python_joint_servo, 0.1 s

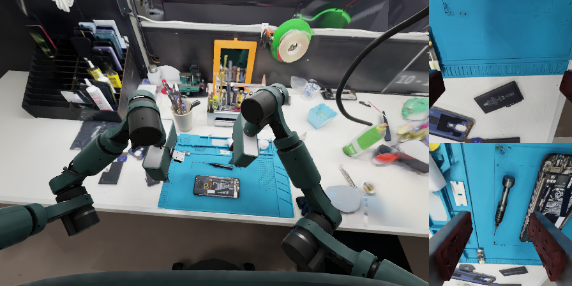R joints 151 -125 69 67 8 -114 -45, 526 -60 90, 2 26 -97, -100 4 -1, 42. L joints -132 -101 149 -103 -26 126 23, 479 144 97, -1 0 -100, -100 10 1, 86. Base. Head 0 57. Camera 213 1 638, 55 0 -83, 1 -100 0
right.servo_j([2.639, -2.176, 1.201, 1.174, 0.133, -1.995, -0.780])
right.gripper.move(0.042)
left.servo_j([-2.305, -1.759, 2.597, -1.796, -0.456, 2.192, 0.393])
left.gripper.move(0.086)
base.move(0.000, 0.000, 0.000)
head.move(0.000, 1.000)

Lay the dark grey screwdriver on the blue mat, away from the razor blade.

right.servo_j([2.594, -2.230, 1.186, 1.082, 0.060, -1.845, -0.644])
right.gripper.move(0.033)
